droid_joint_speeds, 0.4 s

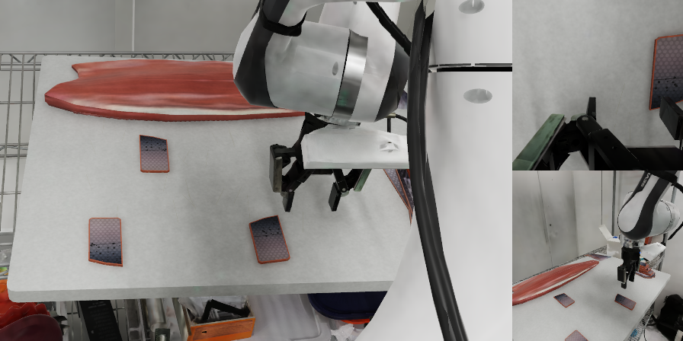R joints -1 34 -6 -119 10 153 -18, 573 -72 77, 0 2 -100, -4 100 2, 63. Camera -126 180 744, 74 -18 -64, -13 -98 13

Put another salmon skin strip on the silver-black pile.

[0.13, 0.02, 0.02, -0.09, 0.01, 0.10, 0.12, 0.28]
